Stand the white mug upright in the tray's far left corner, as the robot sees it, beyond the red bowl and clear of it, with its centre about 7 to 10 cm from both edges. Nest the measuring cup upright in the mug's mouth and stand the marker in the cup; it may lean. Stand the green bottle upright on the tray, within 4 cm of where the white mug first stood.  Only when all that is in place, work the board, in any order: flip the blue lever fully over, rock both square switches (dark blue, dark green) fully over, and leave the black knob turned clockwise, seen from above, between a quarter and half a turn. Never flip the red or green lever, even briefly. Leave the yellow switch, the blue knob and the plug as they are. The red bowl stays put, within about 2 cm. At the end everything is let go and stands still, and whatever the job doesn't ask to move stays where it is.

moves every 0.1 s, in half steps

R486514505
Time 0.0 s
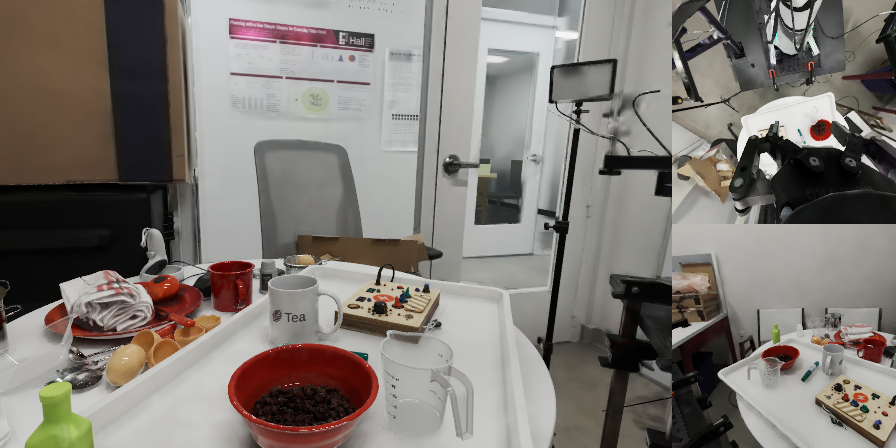C511 R574455370508599487442494419084e666384308

R473526508
R451546514501500501500
R437560516
R434560513501502501500
R431562513503502500493
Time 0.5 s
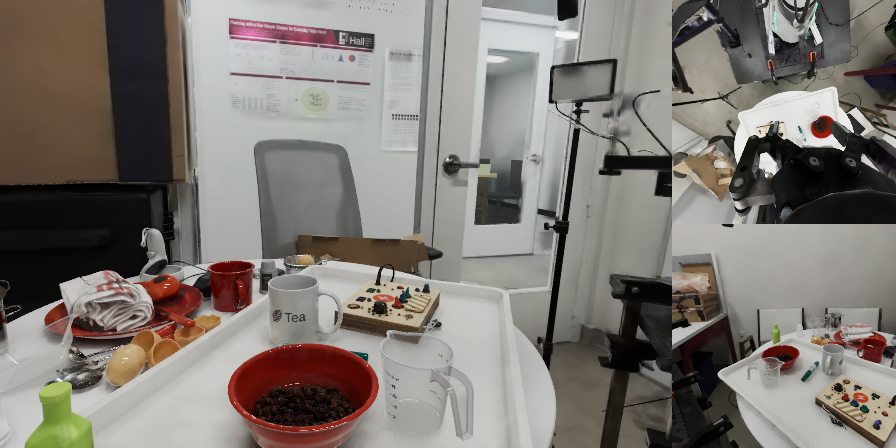C511 R566464373507599488443494418083e659381312

R428560513503504500493
R424562514501504501494
R443544508
R441546509
R436548512501502501500
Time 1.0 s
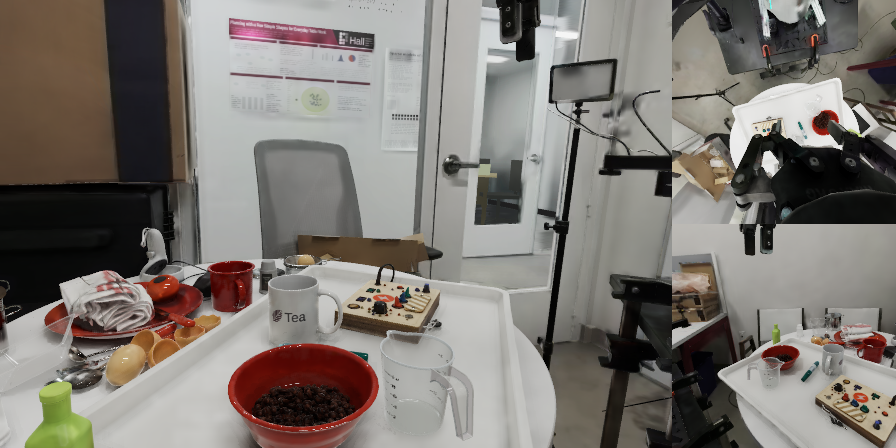C511 R557474376507599489442495419076e650377318

R425552515
R418558516503504500493
R415562519503504500493
R414564520501504501494
R414564520
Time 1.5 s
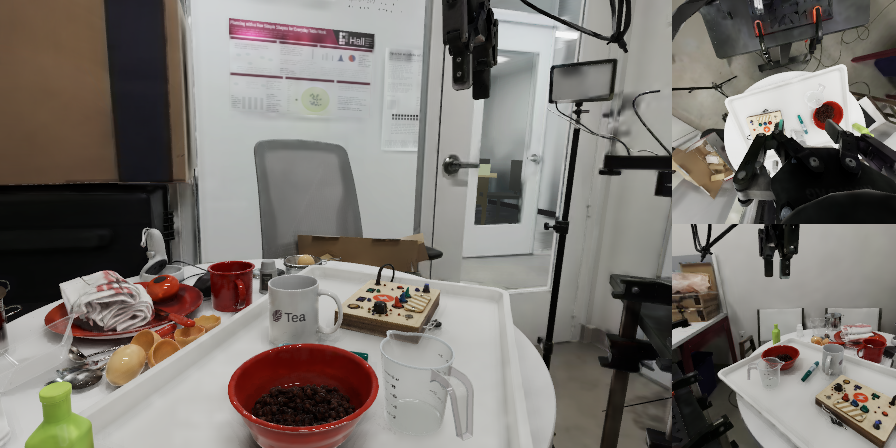C511 R544486379505600492442496419069e636375326

R412564522
R412564522500504500500
R433544514
R433544514501504501494
R428546515501504501494
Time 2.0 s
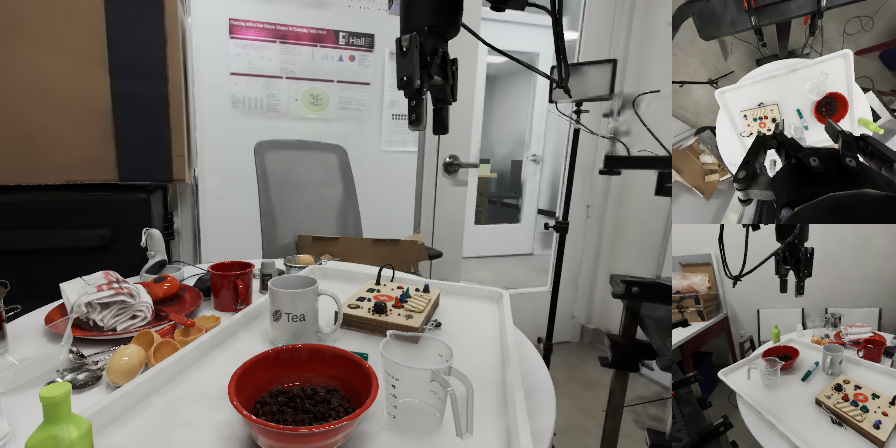C511 R534496383505600493441497419069e622375333

R420552518503504503495
R415562519
R412568519
R411570520501504501500
R409570521501504501493
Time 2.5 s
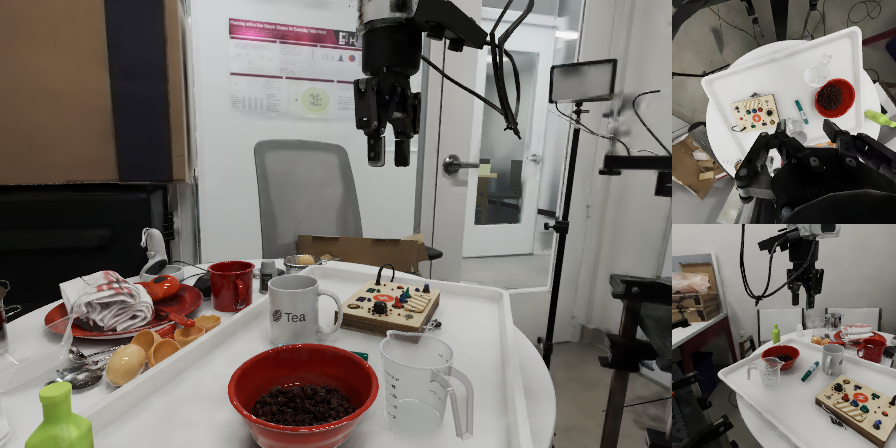C511 R522507386503600495441498420063e609379339

R409568521501504501493
R409568521501504501495
R431548516
R431548516
R428550518501504501500
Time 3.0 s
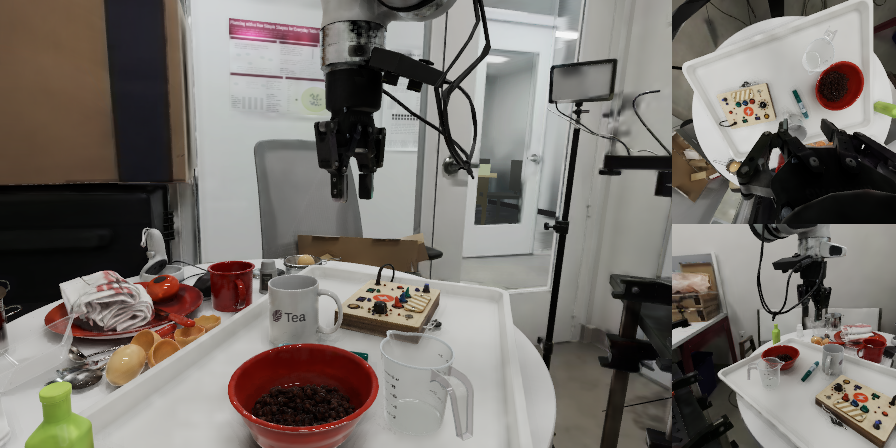C511 R509520390503600496440499420057e594387346

R419556521
R414564520503504503493
R411570523504504502493
R411572523504502502494
R414570523
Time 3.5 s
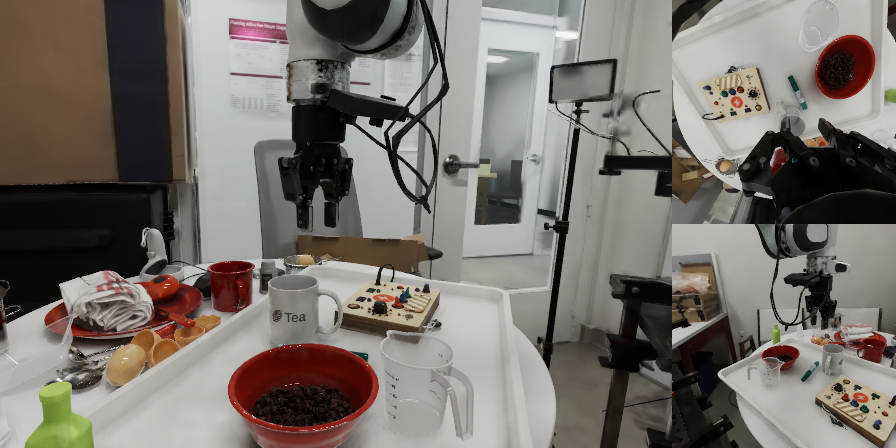C511 R496531393502600497439499421050e582397350

R421562522504502502500
R431552521
R441542520
R451530517
R459522515
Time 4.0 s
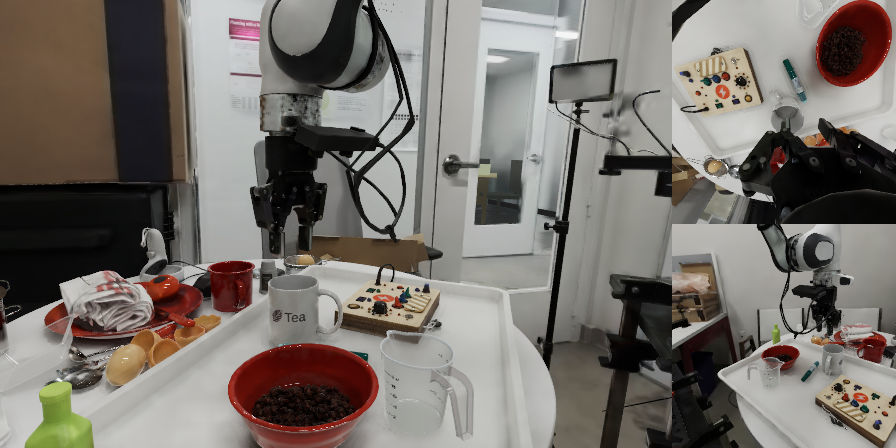C511 R487540395501600498439499421050e574406353

R465518512
R470516508
R473514505503502500500
R476514506
R476514506
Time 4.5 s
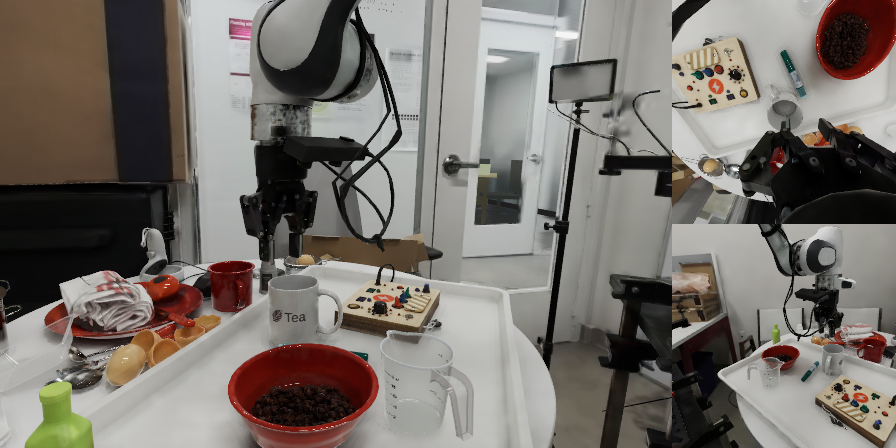C511 R484543397500600499438499421050e571410354

R477512507
R481508506
R486504505
R489502502
R491500502
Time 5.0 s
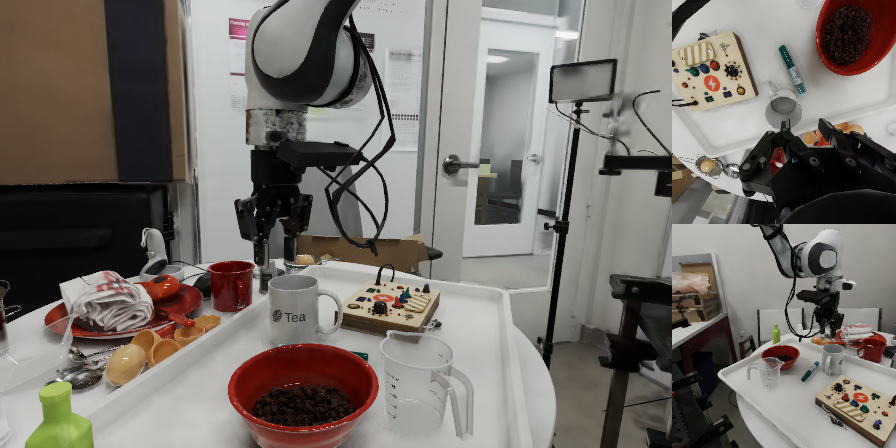C511 R482544397500600499438499421050e570412354

R493500501
hold
hold
R504500502
R505498503
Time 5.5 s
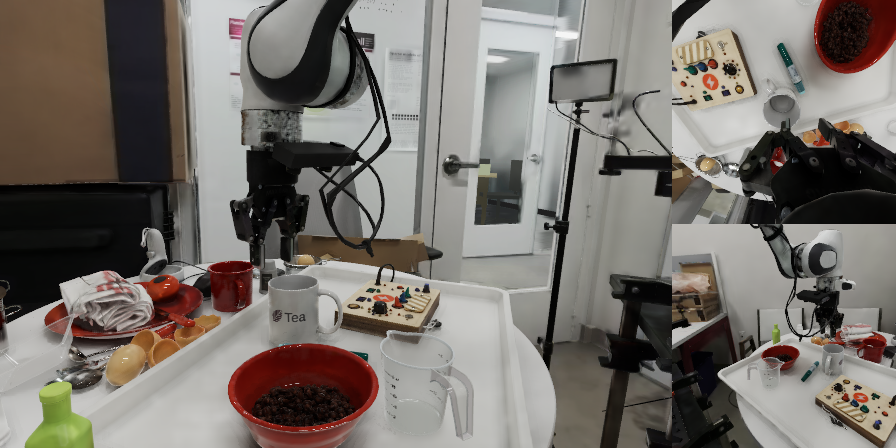C511 R480544397500600500438499422050e569413354

R504498502
R504498502
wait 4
R500514497
R502530496
R502548496
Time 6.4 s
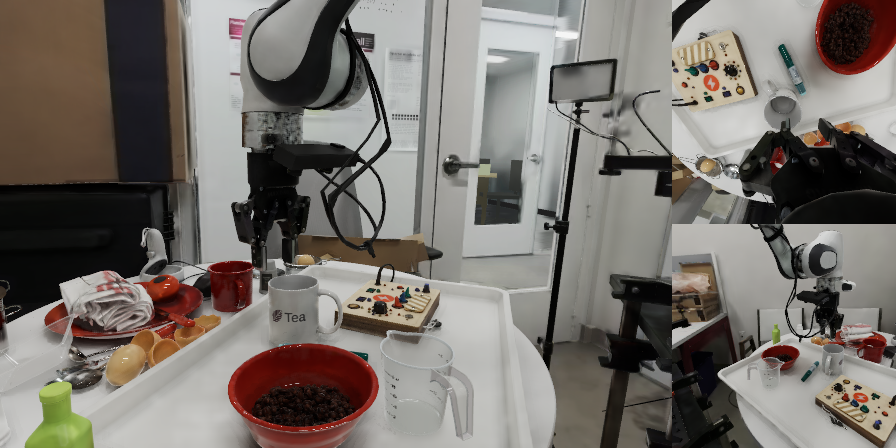C511 R481546397501600499438500422050e569413354

R499560499
R494550502
R488546505
R487540506
R487536506
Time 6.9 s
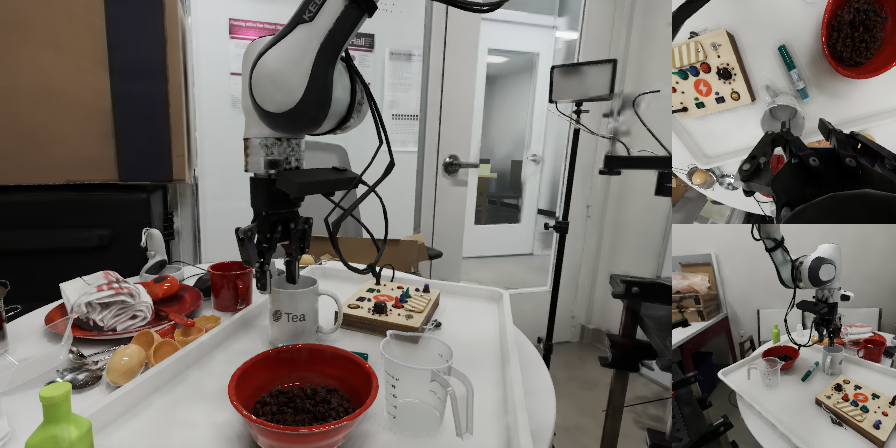C511 R483554396503600499438501421050e566418355

R487530506
R487528506
R487526506
R487526506
R487526506
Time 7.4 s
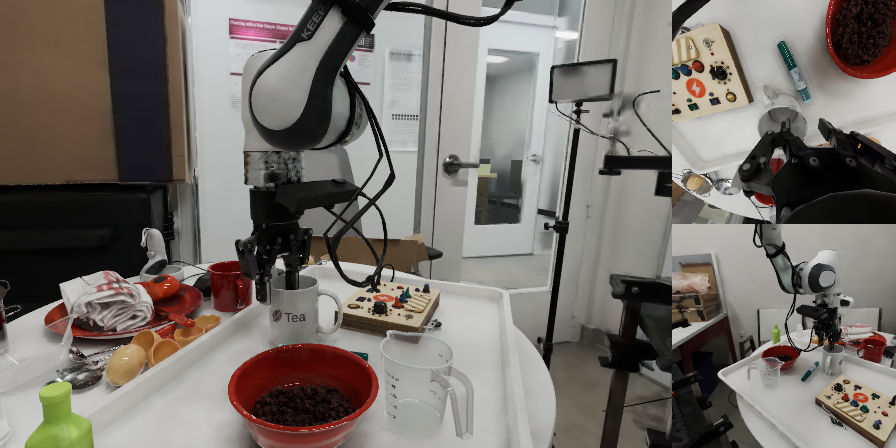C511 R482558396503600499438501421050e565420356

R488526505
R488520505
R488514505
R488510505
R488506505502502506500
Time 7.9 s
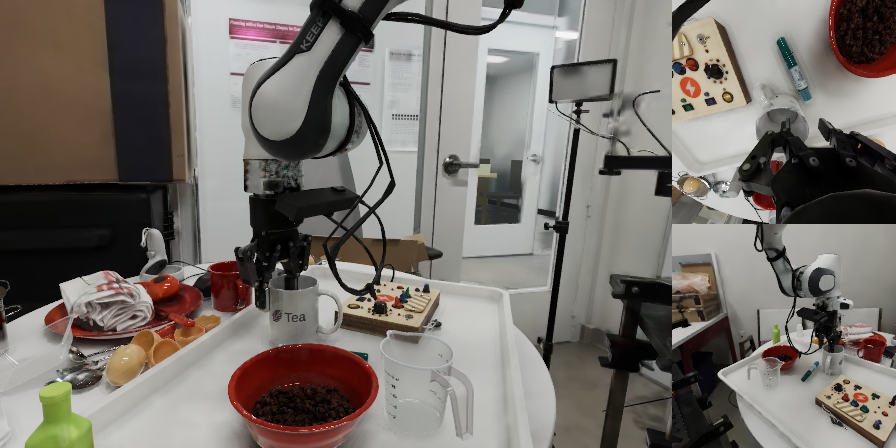C511 R482560396502600499438501421050e564422356

R491506505
R494504502500502503460
R499502501500500500460
R499500501500500500460
R500500500500500500462
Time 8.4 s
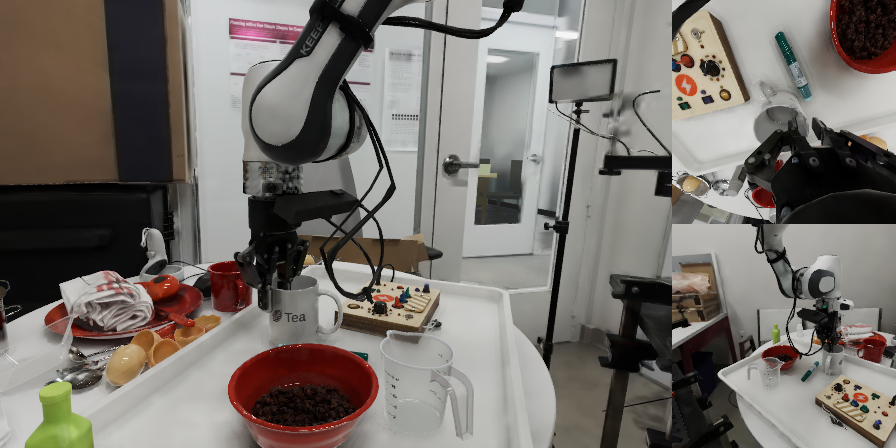C511 R481561397500600500438500422024e564423356

R500500500500500500471
R501500499500500500480
R501500499500500500490
R501500499500500500495
R501500499500500500495
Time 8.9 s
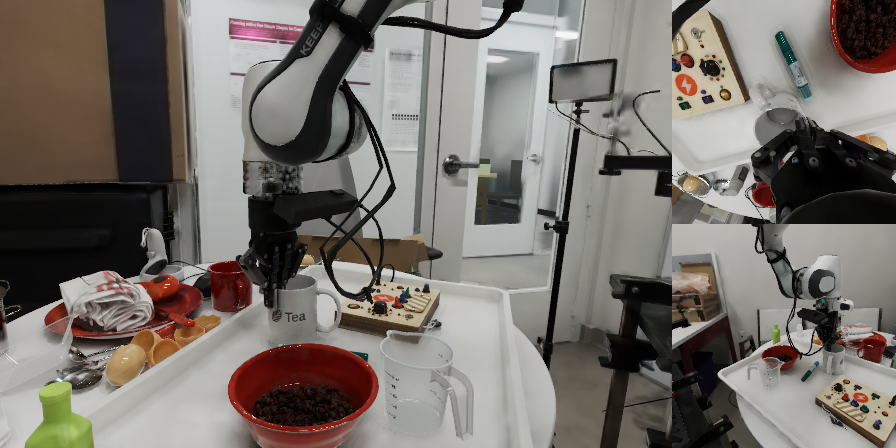C511 R481561397500600500438500422005e564422356

R501500499500500500495
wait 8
R503482497
R507464496
R502432487500486500495
R500402479500472500495
R493388456500460500495
R490390434497452497495
R488412414497450497495
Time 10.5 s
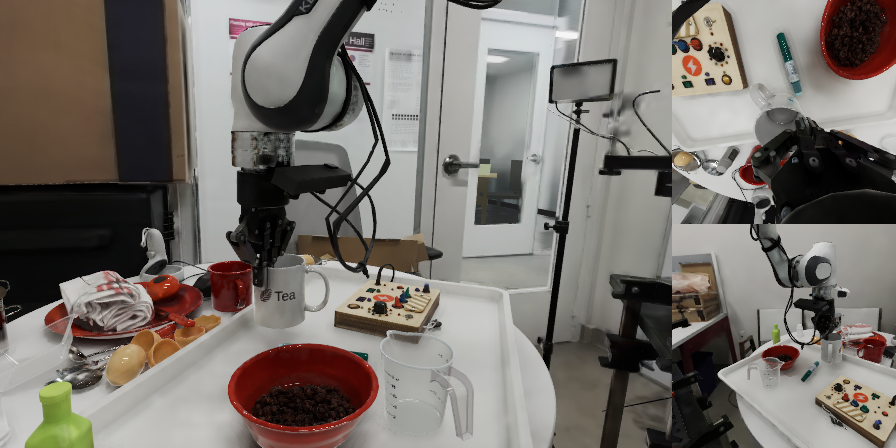C511 R477551393498600501449500414005e566417354

R486436406499452496495
R491456420499460496495
R489468421499460496495
R488468423499460496495
R489468433499462496495
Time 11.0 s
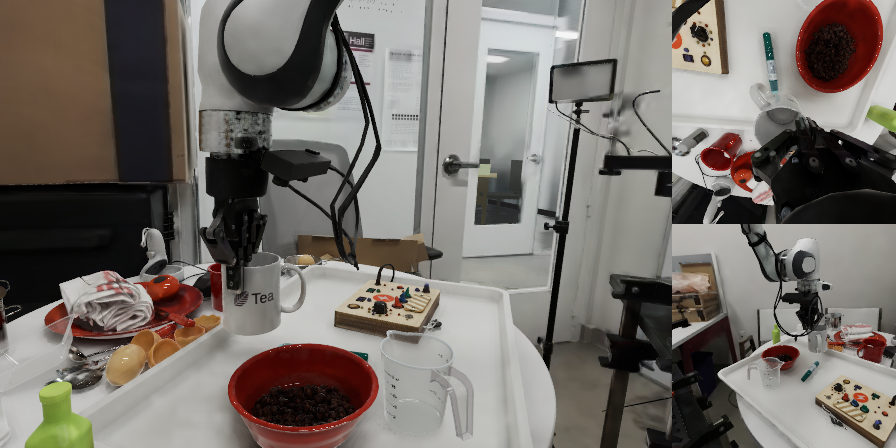C511 R471546375499600500474500403005e566414349

R483464430499462496495
R479462425500460497495
R479462434500462497495
R474460432502462496495
R472460429502460496495
